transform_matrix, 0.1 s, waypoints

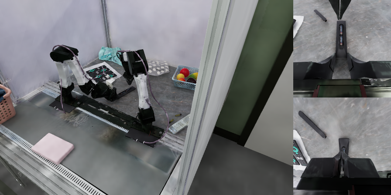R 312 -17 61, 36 -6 -93, -38 -92 -8, 0. L 177 27 20, 87 -32 -38, -35 -94 -1, 44. Camera -712 -644 902, 70 33 -64, 43 -90 0
right matrix: 0.853 -0.378 0.361 0.312 -0.381 -0.922 -0.065 -0.017 0.357 -0.082 -0.930 0.061; gripper: 0.000
left matrix: 0.352 -0.349 0.869 0.177 -0.136 -0.937 -0.321 0.027 0.926 -0.005 -0.377 0.020; gripper: 0.044

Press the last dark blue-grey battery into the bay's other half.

right matrix: 0.901 -0.353 0.251 0.301 -0.349 -0.935 -0.063 -0.017 0.257 -0.031 -0.966 0.043
left matrix: 0.361 -0.349 0.865 0.177 -0.136 -0.937 -0.322 0.027 0.923 -0.001 -0.386 0.020; gripper: 0.000
